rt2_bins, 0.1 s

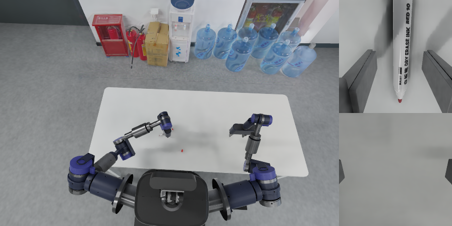R 421 -463 93, 2 3 -100, 3 -100 -3, 90. L 447 75 22, 1 0 -100, -87 -50 0, 40. Camera -95 7 1405, 46 3 -89, 5 -100 0

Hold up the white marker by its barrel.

0 128 128 128 128 128 128 1 128 128 127 128 128 128 144
